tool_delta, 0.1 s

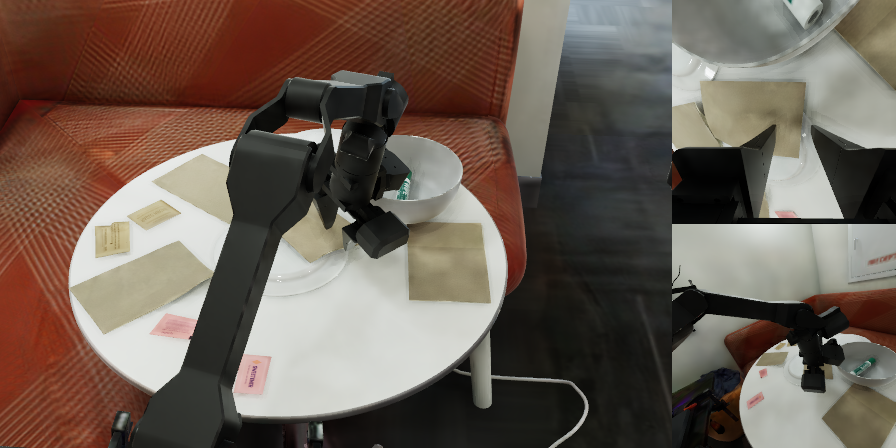R 3 753 942, -16 97 19, 60 25 -76, 40. Camera 790, 0 62 79, 100 0 0

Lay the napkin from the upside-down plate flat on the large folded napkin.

R500502509500500501499
